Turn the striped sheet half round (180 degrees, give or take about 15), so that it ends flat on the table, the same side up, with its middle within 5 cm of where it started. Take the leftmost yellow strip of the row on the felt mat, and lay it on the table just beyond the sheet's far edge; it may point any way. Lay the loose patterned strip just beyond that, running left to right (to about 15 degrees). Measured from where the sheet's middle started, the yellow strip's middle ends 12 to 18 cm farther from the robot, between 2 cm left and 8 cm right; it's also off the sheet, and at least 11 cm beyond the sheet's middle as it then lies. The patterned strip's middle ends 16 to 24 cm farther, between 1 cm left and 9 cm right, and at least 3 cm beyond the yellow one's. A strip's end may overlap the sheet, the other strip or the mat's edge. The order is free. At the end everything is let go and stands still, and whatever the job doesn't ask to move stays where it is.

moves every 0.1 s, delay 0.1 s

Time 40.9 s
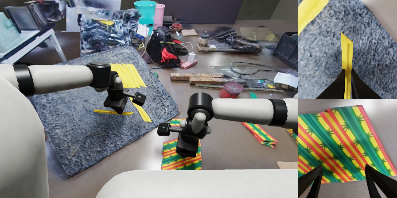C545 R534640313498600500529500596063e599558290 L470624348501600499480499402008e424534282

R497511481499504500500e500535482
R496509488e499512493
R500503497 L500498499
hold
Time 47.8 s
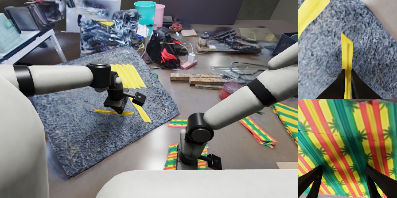C545 R533651302498600501482500402063e578530302 L470624348501600500480500402008e424534282

R505504496
R505504496
R500500500500500500500
hold
R500499500
R501498500
R500498499
R500498499
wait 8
R500496499
R500493499
R502485499 L506500500
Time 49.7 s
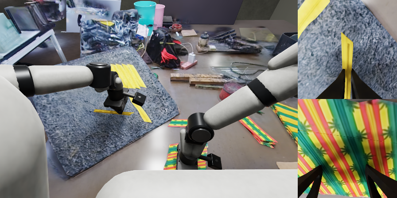C545 R533651302498600501483500402063e578529301 L470624348501600500480500402008e424534283

R506479500e514487492 L511501500500499501500
R516473505500502500500e521480486 L529502499500497500500
R524470507 L543505496499496500500
R537468513500504499500 L559507494499496499500
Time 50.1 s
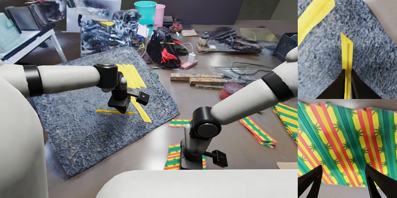C545 R536643303498600501482500402063e583524298 L475624349499600500485500401008e427536286

R546469514500504499500 L569508492499496498500
R551470516500505499500e526472466 L572509491499496498500
R552470515500505500500e524475465 L570509492499495499500
R551471515500505500500 L567512492499495500500
